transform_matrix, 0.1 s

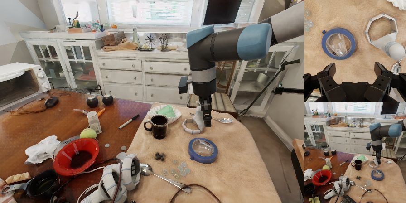R 476 -6 133, -25 -6 -97, 26 -96 -1, 77. Camera 437 448 451, 45 -73 -52, -85 -52 -1
matrix: 0.931 0.264 -0.253 0.476 0.256 -0.965 -0.063 -0.006 -0.261 -0.006 -0.965 0.133; gripper: 0.077

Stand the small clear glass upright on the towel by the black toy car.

matrix: 0.879 0.307 -0.364 0.504 0.284 -0.952 -0.117 0.059 -0.382 -0.001 -0.924 0.111
